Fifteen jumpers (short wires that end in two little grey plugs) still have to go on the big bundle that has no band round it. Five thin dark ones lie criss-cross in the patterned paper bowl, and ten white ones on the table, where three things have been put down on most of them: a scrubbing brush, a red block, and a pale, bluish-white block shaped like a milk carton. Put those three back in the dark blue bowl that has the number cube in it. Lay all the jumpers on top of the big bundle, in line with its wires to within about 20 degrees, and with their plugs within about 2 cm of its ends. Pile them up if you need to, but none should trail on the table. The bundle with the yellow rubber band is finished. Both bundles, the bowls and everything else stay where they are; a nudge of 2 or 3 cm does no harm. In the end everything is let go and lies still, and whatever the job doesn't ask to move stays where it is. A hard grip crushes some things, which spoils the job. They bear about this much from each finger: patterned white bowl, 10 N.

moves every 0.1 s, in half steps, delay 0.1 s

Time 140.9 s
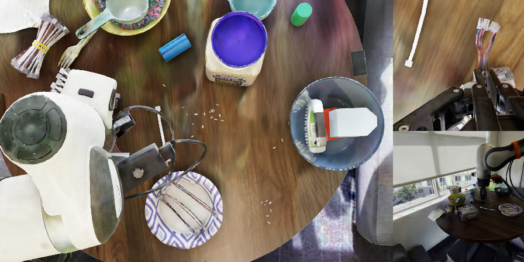C587 R456690257498600499417498444009e482608140

R453508572500442496491
R453508572502442496491
R453510574502442496491
R455512572502444496491
R466512557502460496491
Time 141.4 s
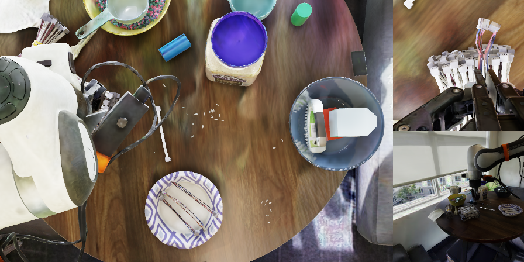C587 R447690266499600499443499418009e479615150

R473522552502476496491
R480530544502488496491
R482532538500494496491
R483532534
R485528531
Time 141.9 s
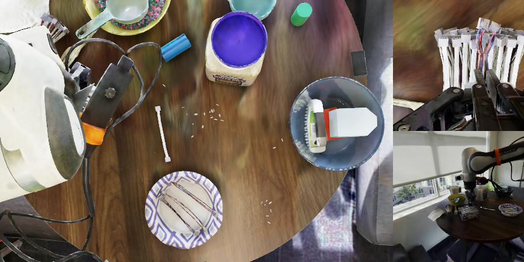C587 R443692272499600499454499411009e477622157

R487524529502496496491
R489522527
R489522525
R490522523
R490520521
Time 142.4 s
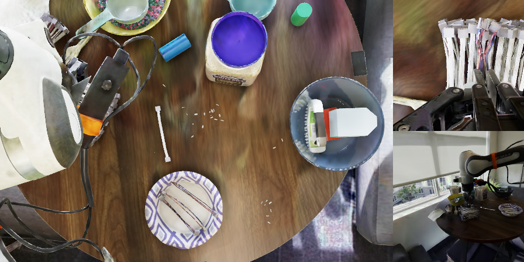C587 R440696275499600498456498410009e476626160

R492516519
R494514518
R496512516
R497510514
R497510512
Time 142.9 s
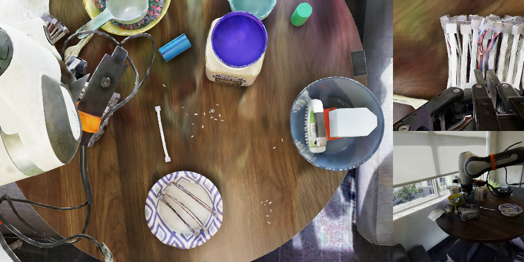C587 R440697276499600499456498410009e475628162

R497510510
R495508508
R497504506
R498502504
hold
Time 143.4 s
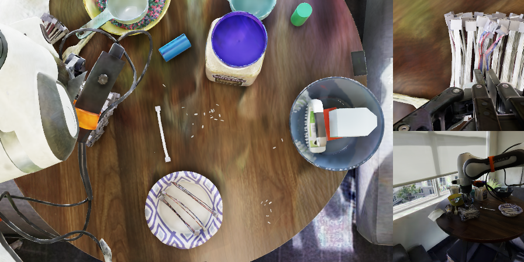C587 R439698277501600499457500410009e475629162

hold
hold
hold
hold
hold
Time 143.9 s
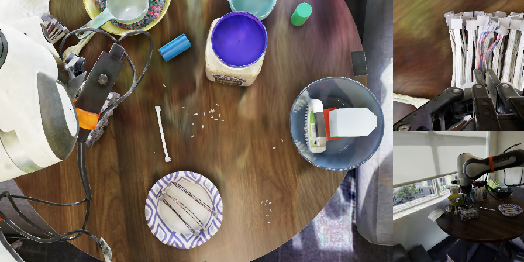C587 R439698277500600499456500410009e475629163

hold
hold
R502498500502500500514
R502498500502500500510
R502498500500500500509
hold
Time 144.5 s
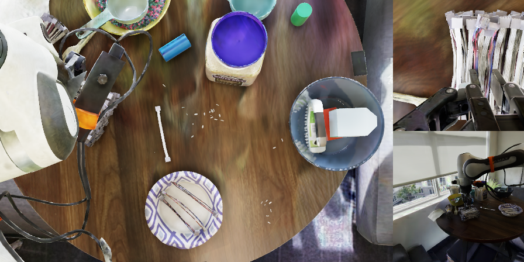C587 R439698277500600500456500410019e475629163

hold
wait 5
R516464481
R529430467
R550432445500502500540
R564450424498506500540
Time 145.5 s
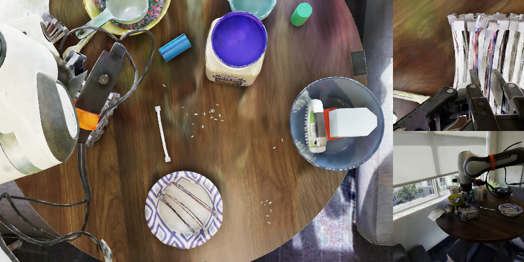C587 R441694277501600501455501411020e476627161

R567478408496506502540
R566500402496508504536
R564512402498510504526
R564516402500510504516
R564516402500510504507
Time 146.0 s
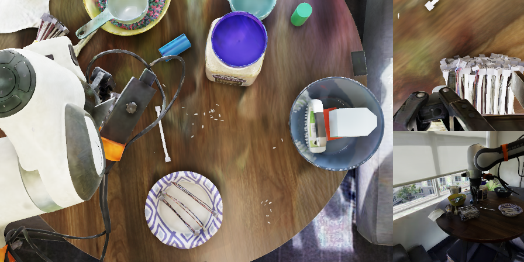C587 R454689266502600499450500413064e481615149

R564514402502512504500
R564512404502512504500
R566510404504512504500
R568510406504512504500
R567510408504510504500
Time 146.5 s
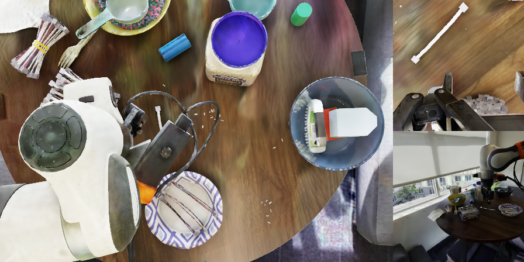C587 R466691252502600498444500417067e485605135

R567508408504510504500
R567508410504510504500
R565506414504508504500
R565512416504508504500
R562516418505508507500
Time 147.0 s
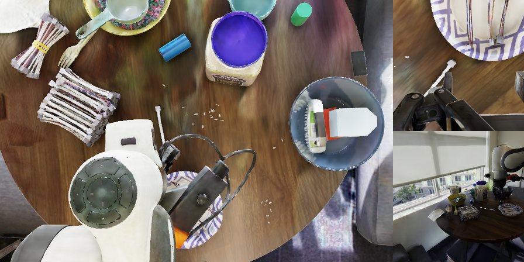C587 R478693239503600498438500422067e486600123

R556518425505506507500
R540514442505504507500
R526522458506500505500
R513528473506498505500
R508534481506496505500
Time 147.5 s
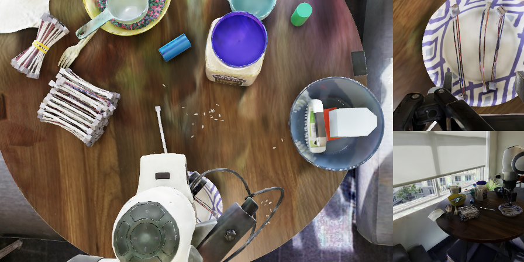C587 R488697226503600498433500425067e486597112

R507534487503496506500
R509528489503498506500
R509520493505498507500
R506518497506498505500
R504516496506496505500
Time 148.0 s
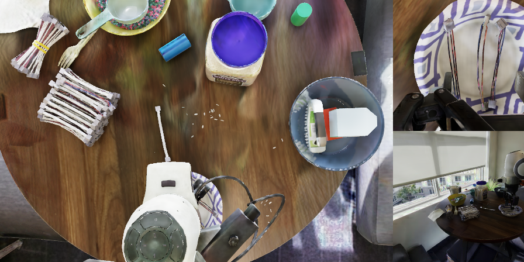C587 R490703224503600498433500426067e486597112

R504516496504496504500
R506512497504496504500
R506508499504498504500
R506504501504498504500
R504500502504498504500
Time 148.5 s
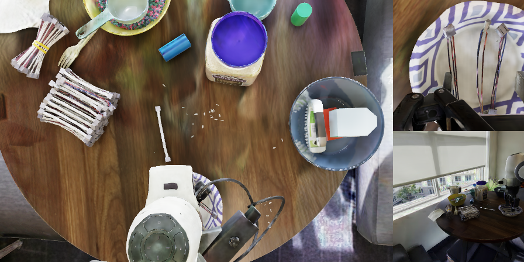C587 R490705223502600498433500425067e486597112

R502498504506496505500
R502498504506496505500
R502498504504496504500
hold
hold
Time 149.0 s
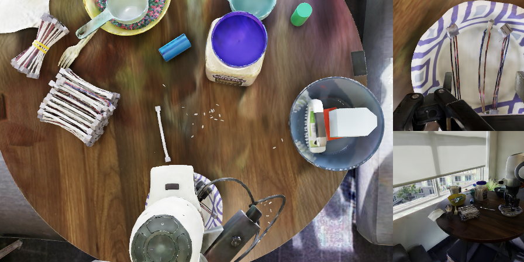C587 R490706223502600499434500425067e487597112

hold
hold
hold
hold
hold
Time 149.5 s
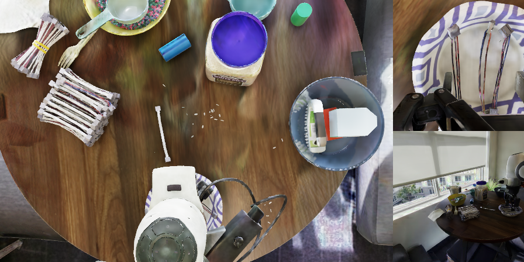C587 R490705223500600500435500424067e487597111

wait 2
R502508502
R504514504500502500500
R504518504
R504522504
R502522504
R501520506
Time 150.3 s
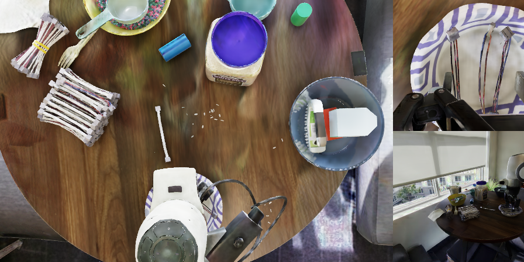C587 R491707223501600500435500424067e487597111

R501516508
R501512508
R501510508500502500460
R501508508500502500460
R501508508500502500460
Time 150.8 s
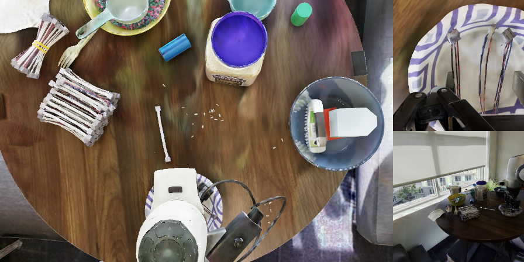C587 R491708223500600500435501424058e487597111

R501508506498502500460
R501506506498502500460
R501502506500502500468
R501498506500502500478
R500496504500502500488
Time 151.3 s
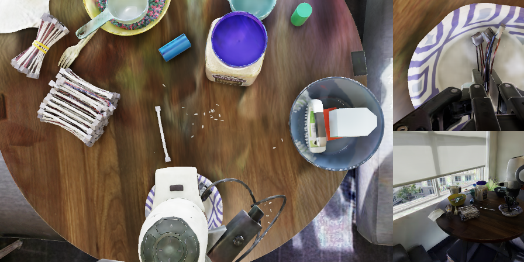C587 R491710223500600500434500425010e487597112

R500496504500502500493
R500498502500502500493
R500498500498500500493
hold
hold
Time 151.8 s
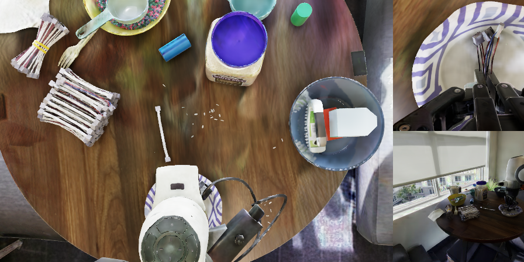C587 R491709224500600501434501425007e487597113

hold
R498500496
R498464496
R498430496
R498396498
R498376496
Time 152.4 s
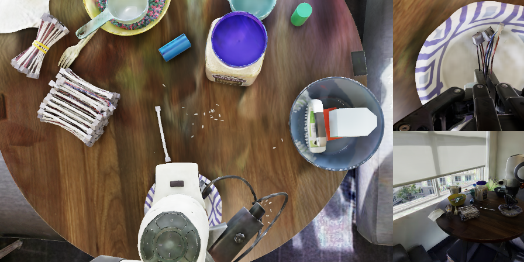C587 R491705224500600499434499425007e487597112

R499404492
R497442490
R497478488
R497496490
R497500490
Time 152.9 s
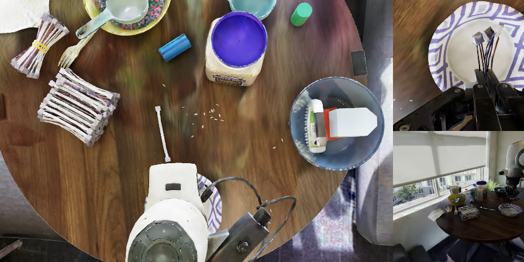C587 R491691225501600500434500425007e486596108

R497500492
R497500492
R497500494
R499500494
R499500494
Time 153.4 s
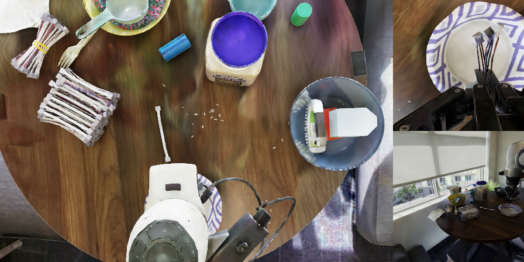C587 R491692224500600499433500425007e486596108

R499498494
R498498496
hold
hold
hold
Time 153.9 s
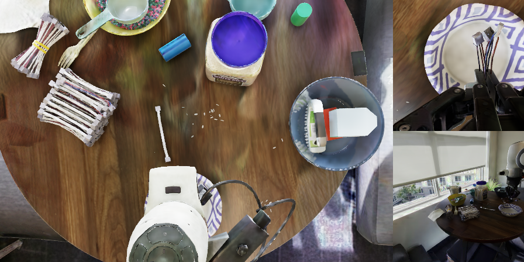C587 R491691223500600499434500425007e486596107

hold
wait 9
R478500522502496500493
R454500542502492500493
R436500558502490500493
R425500571500488500493
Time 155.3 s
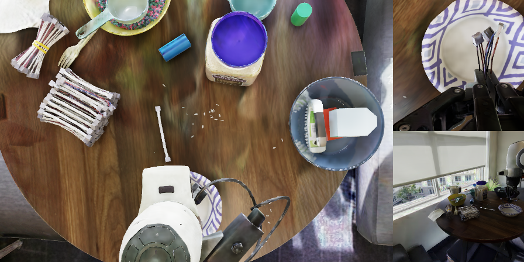C587 R488691225500600500436500423007e486596108

R422500579498490500493
R426502581498490500493
R426502581498492498493
R428502579496492498493
R430500578496492496493
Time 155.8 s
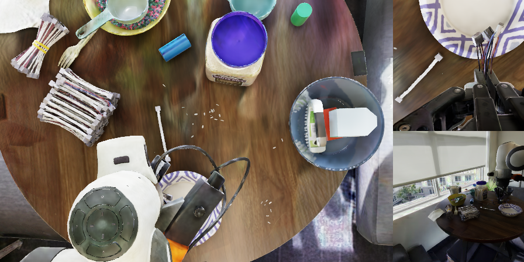C587 R473691236498600502444501417007e485598118

R430498576494492495493
R430498576494492495493
R432498574494492495493
R432498576494492495493
R430500576495494493493
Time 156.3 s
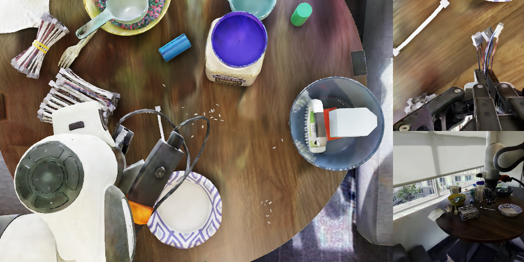C587 R459691247498600502451501413007e483602130

R432500576495494493493
R430502576496494496493
R432502576496494496493
R439504572496494496493
R454504560494498495493
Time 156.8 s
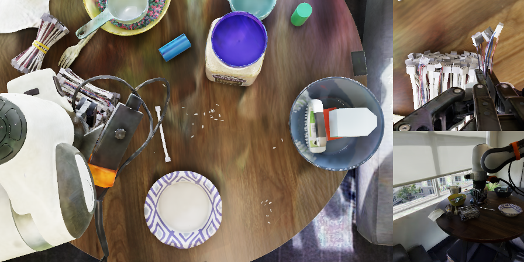C587 R446690258499600502458501409007e480609142

R467514549496500496493
R478522540496504496493
R485526533496506496493
R487526527496506496493
R490522521496506496493
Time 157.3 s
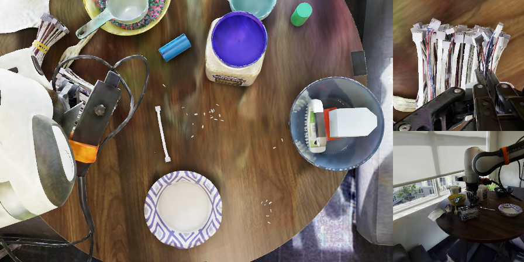C587 R439693265499600501461501408007e477616150

R492518519496506496493
R494516518496506496493
R494514516496506496493
R494516516496506496493
R499512514496506496493
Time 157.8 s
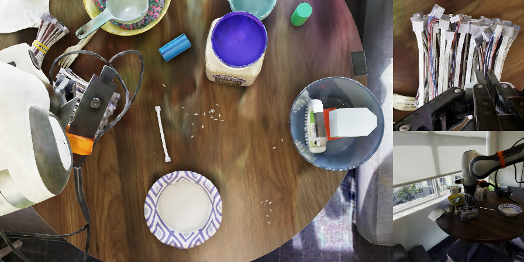C587 R436696268498600501462500408007e476618153

R501508510498506496493
R505504509498506496493
R505502507498506496493
R505502507498506496493
R505502507498506496493
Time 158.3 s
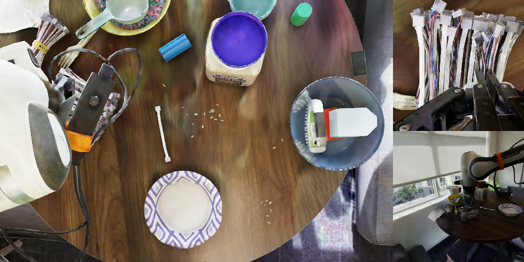C587 R435697268499600501462500408007e476620155

R504502504496506496493
R504502502
hold
hold
hold
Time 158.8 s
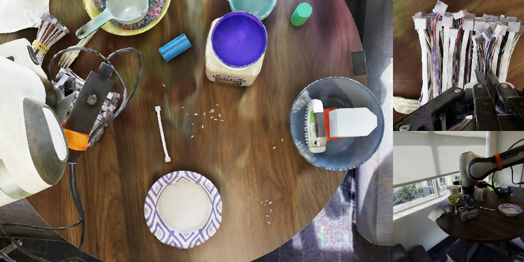C587 R436698269501600500459500409007e475621156

hold
hold
hold
hold
R500500498500500500514
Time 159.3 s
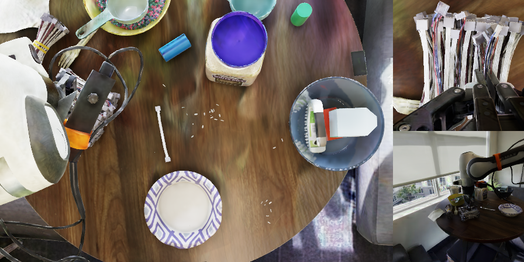C587 R436698269501600499459500409007e476622156

R500500498500500500510
R500500498500500500508
hold
hold
hold
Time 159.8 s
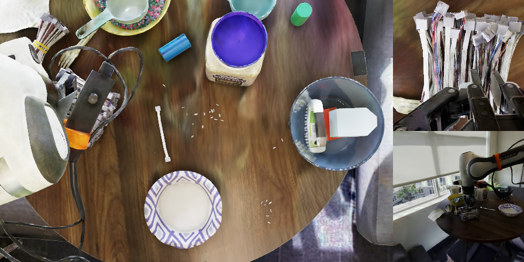C587 R436698269501600499459500409016e476622156

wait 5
R521468494
R541434488500502500500
R560436484502518500500
R570448483502534502500
R570476479500546502500
